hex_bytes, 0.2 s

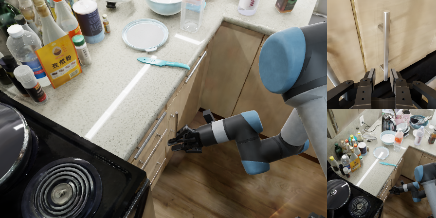R 40 805 402, -88 48 -5, 47 84 -28, 25. Camera 651, 0 82 57, 100 0 0

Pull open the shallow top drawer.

8055C57BAA358B46CEB5E
